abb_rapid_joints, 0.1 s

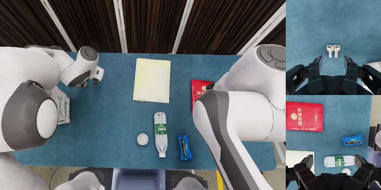R joints 0 -40 1 -153 -1 112 45, 329 -250 306, -2 -2 -100, -100 -1 2, 85. L joints -2 25 7 -127 45 149 16, 544 351 48, 5 42 -90, -99 11 0, 45. Camera 166 -14 856, 36 1 -93, 5 -100 1
T_ROB_R: MoveAbsJ [-0.2,-40.2,1.0,-153.4,-0.7,112.3,44.8], vmax, fine, tool0;
T_ROB_R: g_MoveTo 84.9;
T_ROB_L: MoveAbsJ [-2.0,25.2,7.5,-127.0,45.2,148.7,16.2], vmax, fine, tool0;
T_ROB_L: g_MoveTo 45.2;

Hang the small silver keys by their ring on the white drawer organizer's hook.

T_ROB_L: MoveAbsJ [-2.1,27.5,7.9,-126.2,45.9,150.1,15.0], vmax, fine, tool0;
T_ROB_L: g_MoveTo 44.7;
